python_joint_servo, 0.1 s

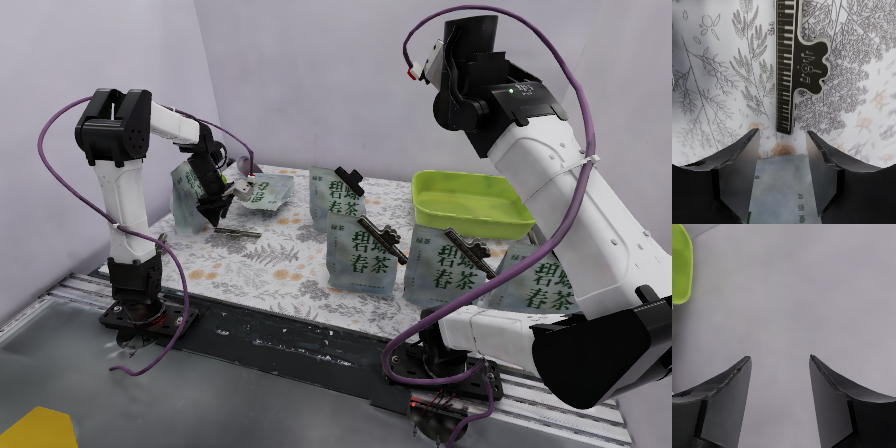R joints 29 44 71 -36 55 -61, 219 -360 436, 89 -45 -8, -10 -36 93, 48. L joints 3 107 74 -57 16 92, 336 309 46, 1 -28 -96, -100 -2 -1, 42. Camera -365 -186 576, 80 17 -57, 20 -98 -1
right.servo_j([0.502, 0.776, 1.245, -0.622, 0.967, -1.061])
right.gripper.move(0.048)
left.servo_j([0.045, 1.866, 1.288, -0.999, 0.283, 1.608])
left.gripper.move(0.042)

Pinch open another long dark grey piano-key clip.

left.servo_j([0.044, 1.872, 1.293, -1.017, 0.272, 1.622])
